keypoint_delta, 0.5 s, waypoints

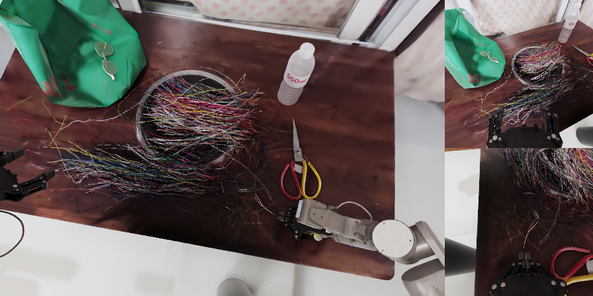R 153 731 59, -67 71 22, 32 1 95, 3. L -352 514 136, 41 59 69, 85 1 -52, 70. Camera 767, 0 95 31, 100 0 0

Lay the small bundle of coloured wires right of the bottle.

R593499648528498567538498551
